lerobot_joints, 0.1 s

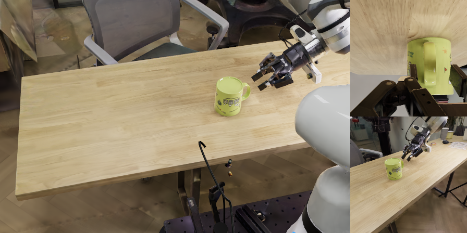R joints -59 70 40 -84 9 110 -129, 580 -103 72, -4 84 -53, -100 -5 0, 41. Camera -330 395 920, 69 -17 -71, -24 -97 0
{"j1.pos": -59.5, "j2.pos": 69.8, "j3.pos": 40.3, "j4.pos": -84.2, "j5.pos": 8.7, "j6.pos": 110.5, "j7.pos": -128.9, "grip.pos": 48}

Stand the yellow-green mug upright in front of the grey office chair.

{"j1.pos": -59.5, "j2.pos": 70.0, "j3.pos": 40.4, "j4.pos": -84.3, "j5.pos": 9.0, "j6.pos": 110.7, "j7.pos": -129.1, "grip.pos": 47}
